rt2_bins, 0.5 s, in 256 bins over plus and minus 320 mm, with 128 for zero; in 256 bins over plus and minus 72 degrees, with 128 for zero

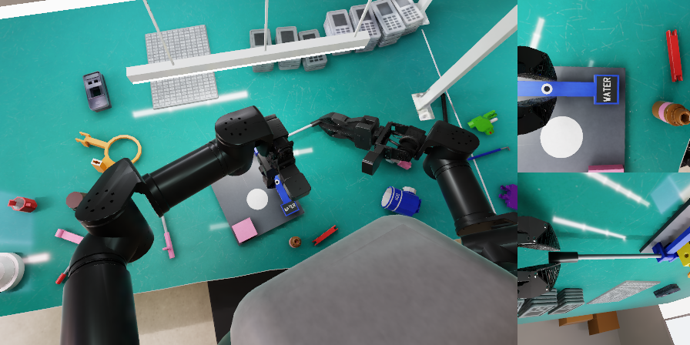R 512 -222 38, 60 67 -43, 49 12 87, 15. L 353 -45 35, -20 -5 -98, -24 97 0, 19. Camera 168 51 861, 27 -6 -96, -21 -98 0

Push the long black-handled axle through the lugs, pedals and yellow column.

0 128 129 128 128 128 128 255 128 128 130 128 128 128 133
